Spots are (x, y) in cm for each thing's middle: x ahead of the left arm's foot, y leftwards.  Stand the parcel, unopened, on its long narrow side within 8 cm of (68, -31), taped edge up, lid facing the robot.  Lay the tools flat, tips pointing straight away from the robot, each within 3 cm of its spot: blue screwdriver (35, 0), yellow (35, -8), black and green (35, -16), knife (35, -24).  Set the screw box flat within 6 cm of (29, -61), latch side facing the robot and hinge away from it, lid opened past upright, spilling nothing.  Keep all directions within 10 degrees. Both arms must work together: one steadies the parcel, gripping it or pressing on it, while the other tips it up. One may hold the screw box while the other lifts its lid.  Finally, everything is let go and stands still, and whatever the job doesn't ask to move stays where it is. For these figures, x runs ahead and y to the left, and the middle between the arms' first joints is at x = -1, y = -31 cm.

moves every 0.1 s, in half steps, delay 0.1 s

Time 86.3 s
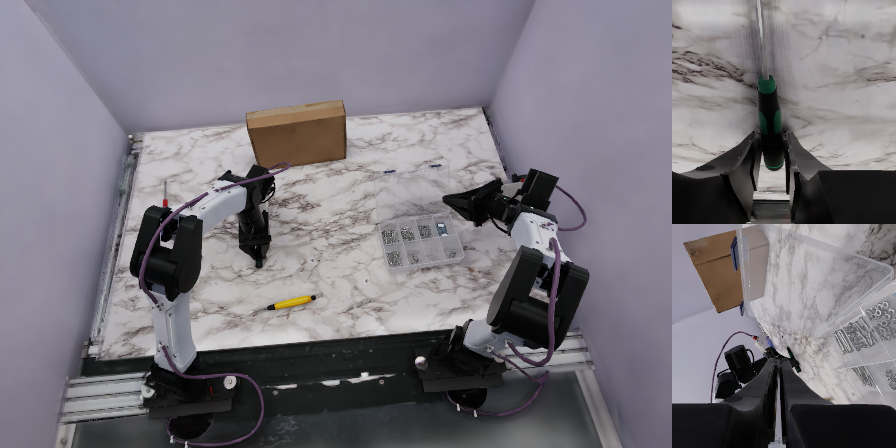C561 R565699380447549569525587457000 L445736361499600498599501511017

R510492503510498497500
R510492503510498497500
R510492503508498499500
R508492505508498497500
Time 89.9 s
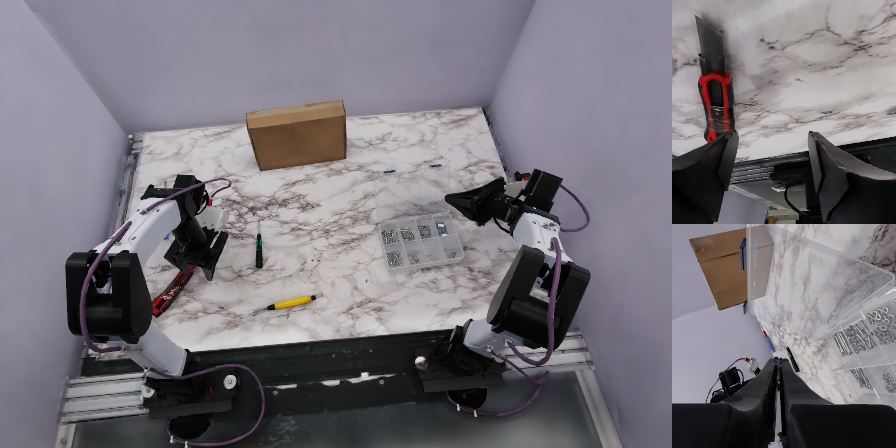C561 R566698380446547570526588461000 L411721342500600496596499471059

L435510489504536500500
L444510492504532500500
L464510499502526500500
L470508500502522500500
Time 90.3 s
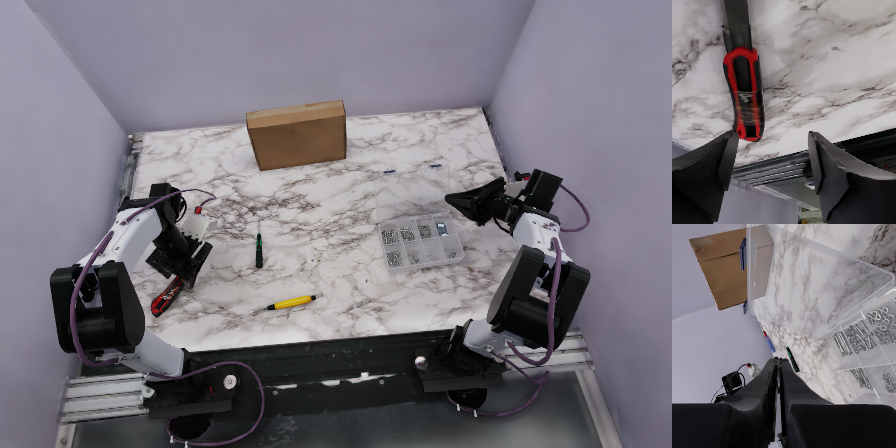C561 R566698380446547570526588461000 L402721338500600496591498458059

L474508502502518500500
L472508500502514500500
L476508498502512500500
L478508500502512500500
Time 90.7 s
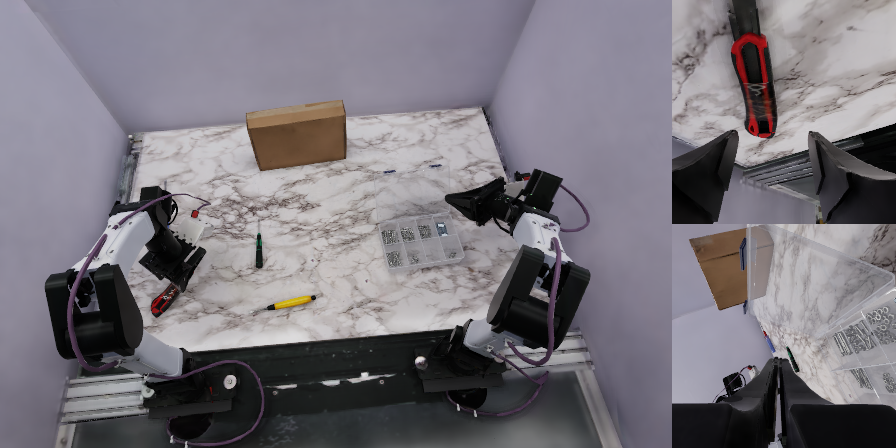C561 R566698380446547570526588461000 L398721337500600497587498451059

L480510500502512500500
L480510500502510500500
L482510501502510500500
L488508505502508500500
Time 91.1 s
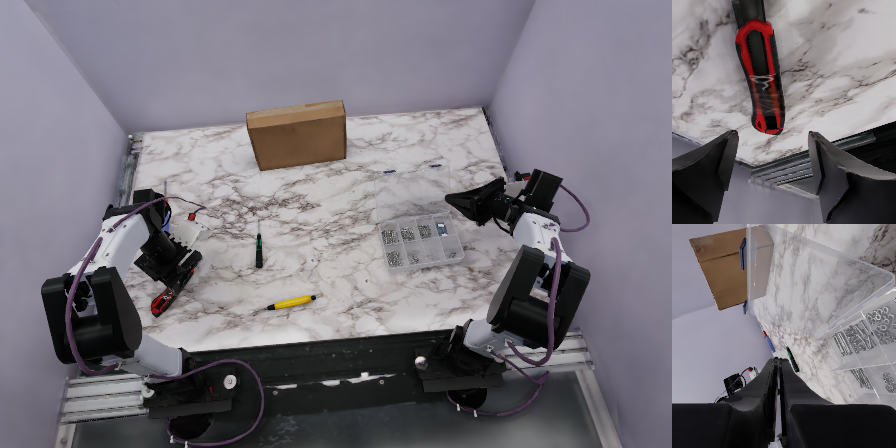C561 R566698380446547570526588461000 L395721335500600497585498447059

L491508507
L495508508
L495508508
L495508508
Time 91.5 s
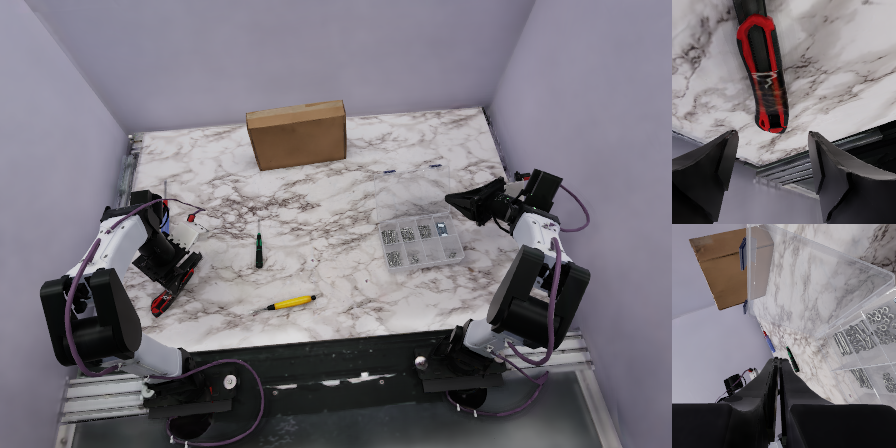C561 R566698380446547570526588461000 L394721335500600497584498445059

L495508508
L498508506
L500508504
L500508502
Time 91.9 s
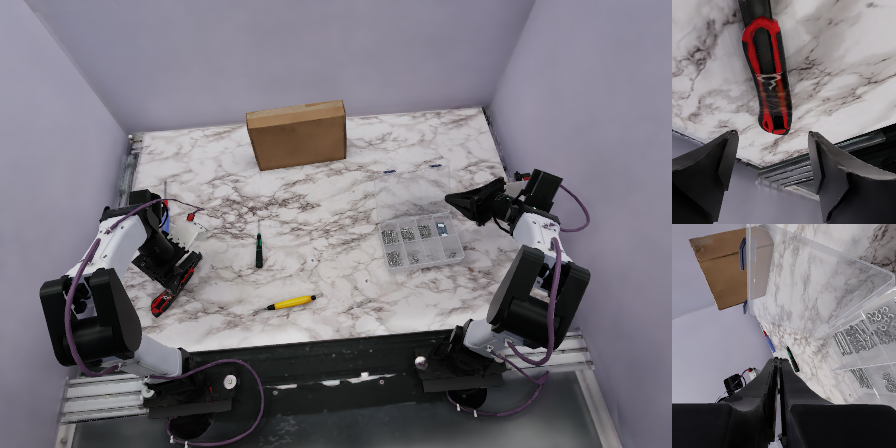C561 R566698380446547570526588461000 L394721336500600499583500445059

L500506500
L500506498
L502506496
L502504498
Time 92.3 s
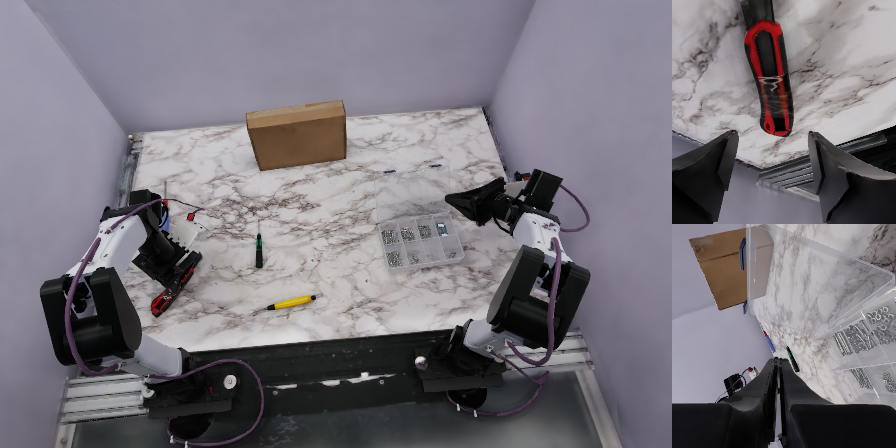C561 R566698380446547570526588461000 L394721336500600499583500445059

hold
hold
hold
hold
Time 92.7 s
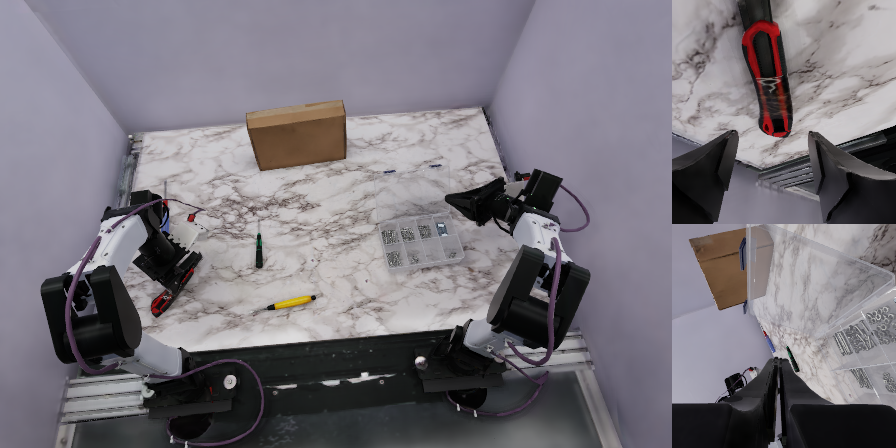C561 R566698380446547570526588461000 L394722336500600498583499445059

hold
L497526512504498500500
L496552526508496501500
L496574524508494501500
L496582520506494500500
L499566512504496500500
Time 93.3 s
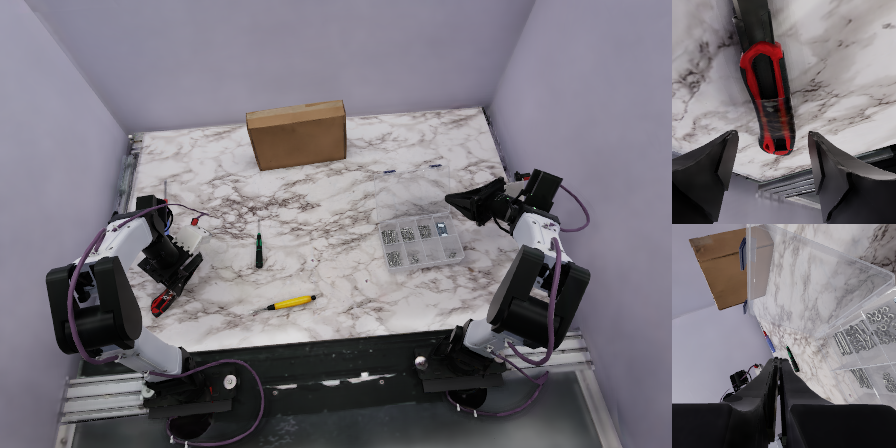C561 R566698380446547570526588461000 L394730337500600497583498445059

L499550508502496500500
L499526510504496500492
L499514508504496500492
L501514508504496500494
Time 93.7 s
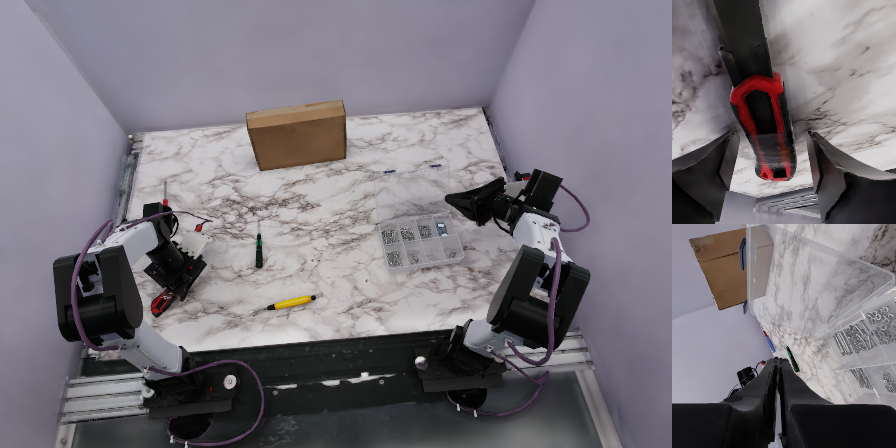C561 R566698380446547570526588461000 L393736337500600497584498445054

L506514504
L506514504
L506514504
L506514504502498498473
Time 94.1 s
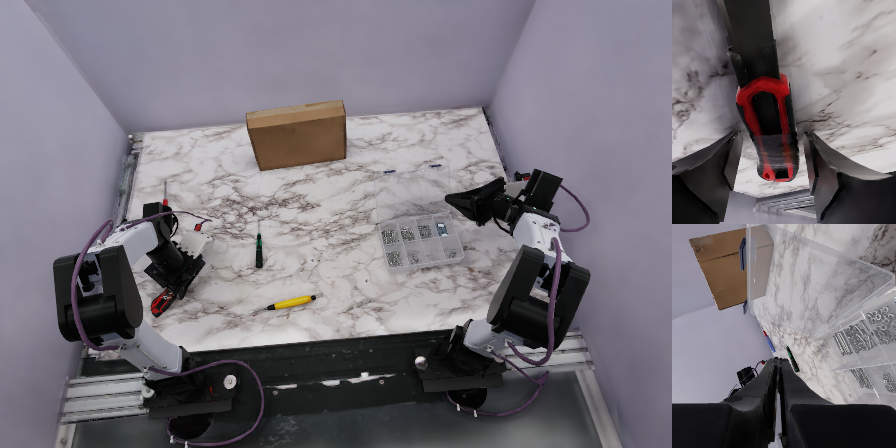C561 R566698380446547570526588461000 L393736337499600497584499446051

L506514504502498498473
L504514504502498498481
L504512502502498498489
L504512502502498498489
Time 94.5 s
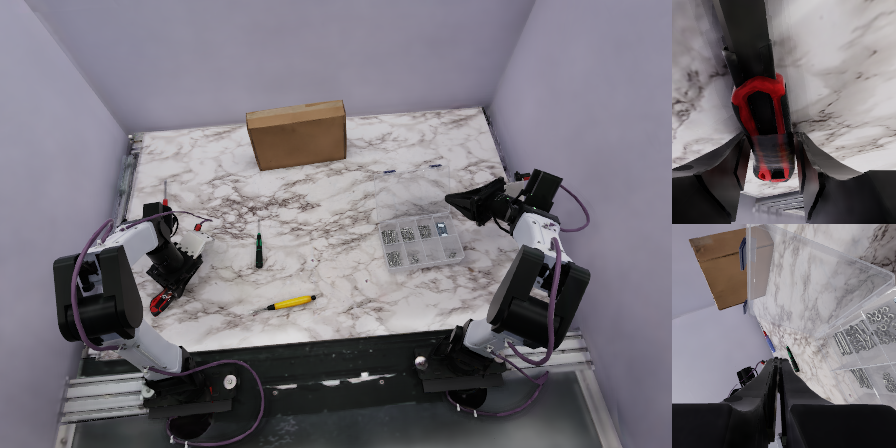C561 R566698380446547570526588461000 L393736337499600497584499446036

L504514502502500498489
L504498502
L504484502
L504464502
L504444504
L504424504
L501404508
L499412514508500501490
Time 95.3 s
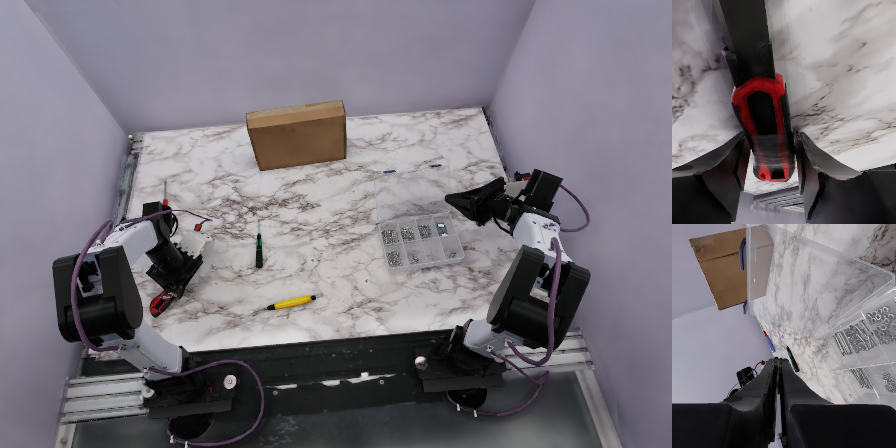C561 R566698380446547570526588461000 L394734336500600496584497446036

L497430510506500500490
L500452502
L500462500
L498462506
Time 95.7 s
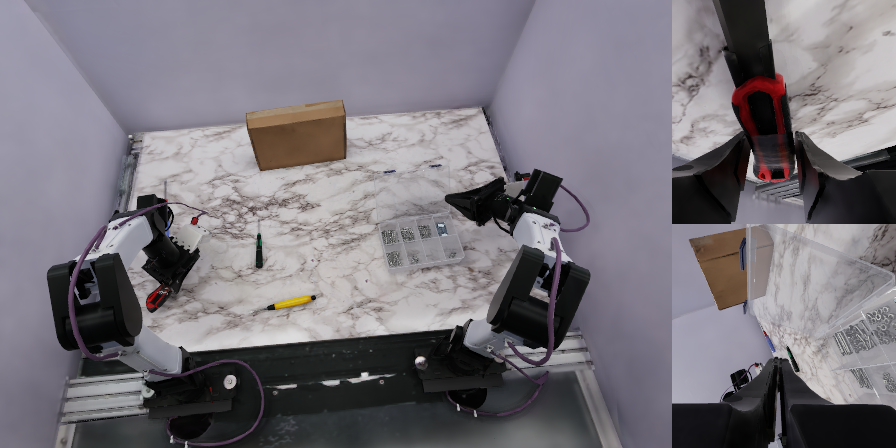C561 R566698380446547570526588461000 L394728337501600497584497446036

L495462510506500502490
L495466512506500502490
L496474506506500502490
L498486502
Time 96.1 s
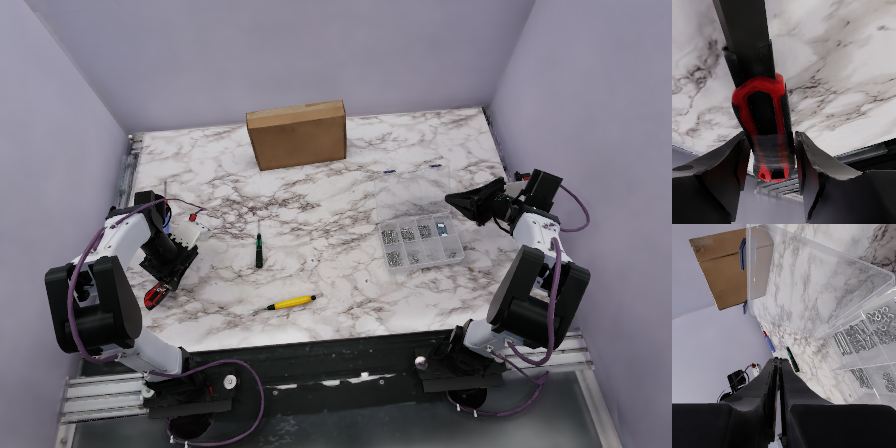C561 R566698380446547570526588461000 L394725338501600498584498446036

L498498496
hold
hold
hold
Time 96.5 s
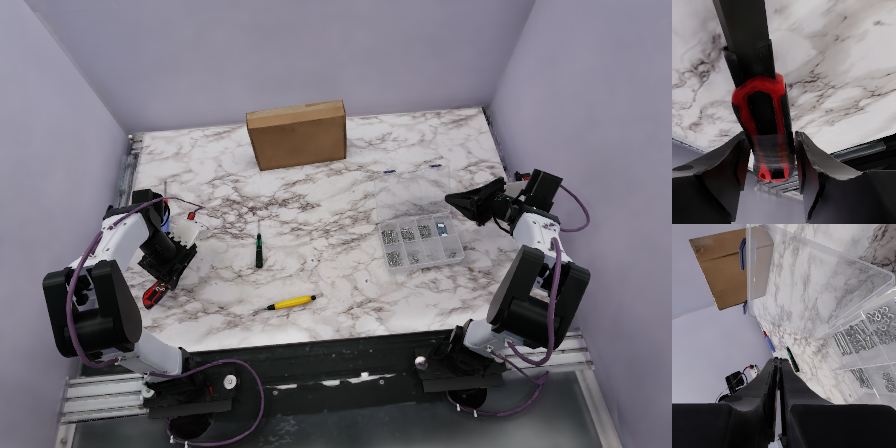C561 R566698380446547570526588461000 L394723338501600499584499446036

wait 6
L527502510498492502490
L555502520498486500490
L578502532498480500490
L591502541498476500490
L589502541500470500490
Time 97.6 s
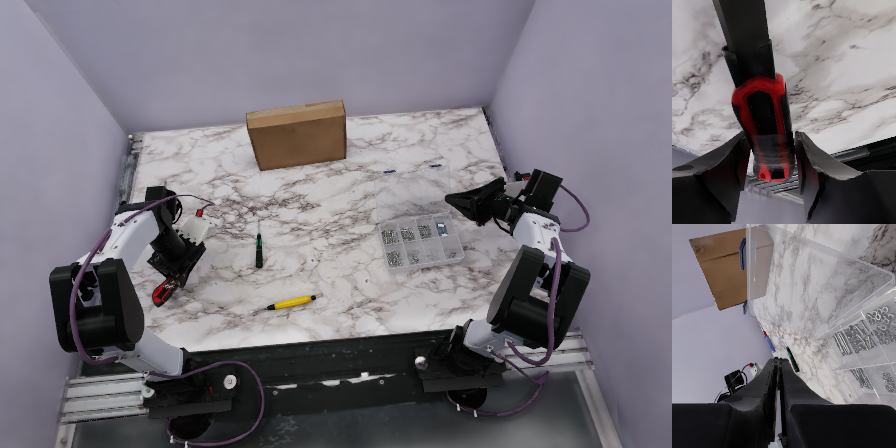C561 R566698380446547570526588461000 L401724340500600498586499450036

L589500539500466500490
L589500537500466500490
L591500539498466500490
L591502539498466500490
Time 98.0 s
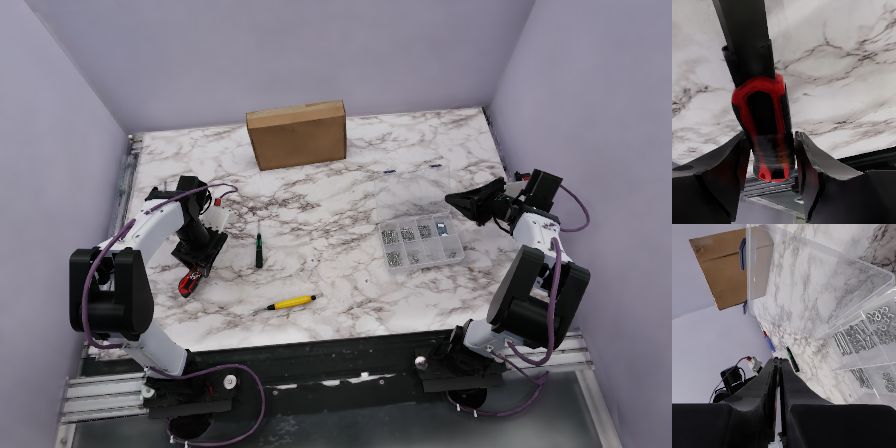C561 R566698380446547570526588461000 L414724346500600499591500460036

L591502537498466500490
L592502533498466500490
L592500533498466500490
L592502533498466500490
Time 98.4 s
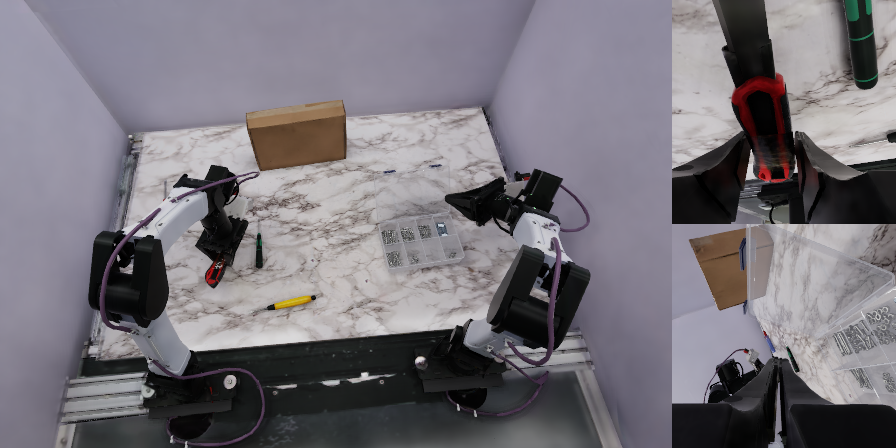C561 R566698380446547570526588461000 L427724353500600500596500472036

L592502533496466500490
L592502531496468500490
L592502531496468500490
L594502529496468500490
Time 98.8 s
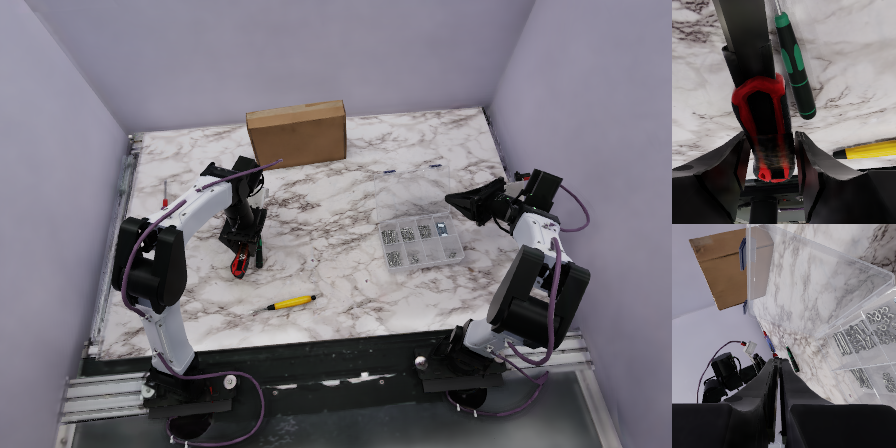C561 R566698380446547570526588461000 L441724359500600500599500485036

L594502527496468500490
L594504527496470500490
L588506523496470502490
L565506513494476502490
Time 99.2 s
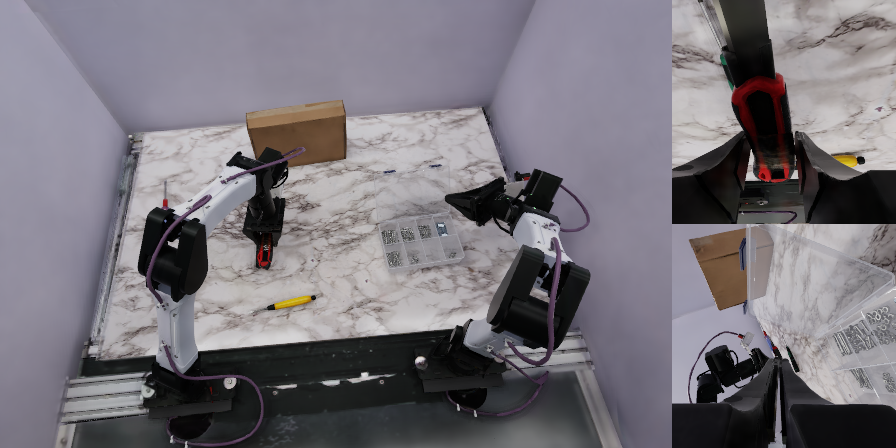C561 R566698380446547570526588461000 L454724365500600500600500497036

L548522506494480502490
L532534500494482502490
L528540502496484502490
L530538502498488500490
